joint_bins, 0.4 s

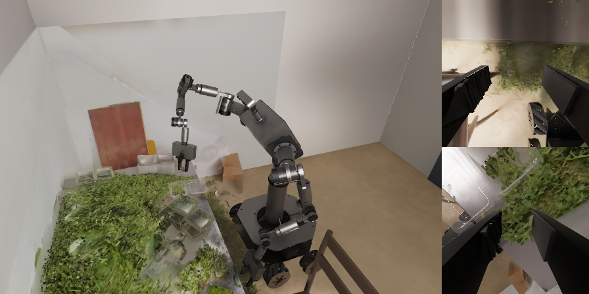R joints 60 61 -30 -83 106 60 28, 652 -129 100, 18 20 -96, 72 -70 -1, 37. L joints 69 101 -102 -81 13 43 -17, 464 444 -338, 35 0 -94, -2 -100 0, 72. Base. Camera 959 1337 1273, -29 -77 -56, -93 36 0

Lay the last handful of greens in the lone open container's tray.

103 138 150 170 136 131 48 127 128 128 128 128 128 128 128 255 128 128 128
